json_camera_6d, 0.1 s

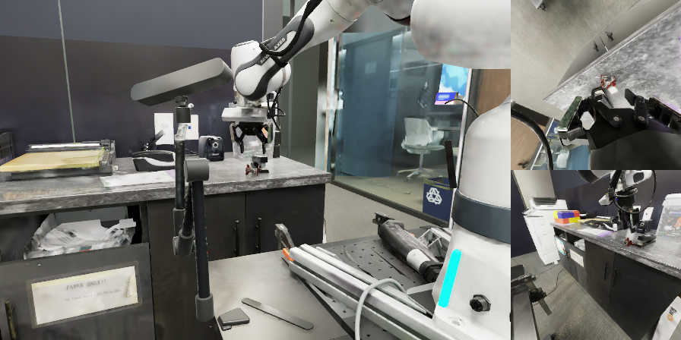R -7 -62 1095, 7 87 49, -97 -5 23, 72. Camera 246, 0 -98 -20
{"arm": {"position": [-0.007, -0.062, 1.095], "rotation": [-0.228, 0.497, -0.837, -0.971, -0.053, 0.233], "gripper": 0.072}}

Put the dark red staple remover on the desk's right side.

{"arm": {"position": [-0.008, -0.062, 1.099], "rotation": [-0.236, 0.480, -0.845, -0.969, -0.051, 0.242], "gripper": 0.072}}
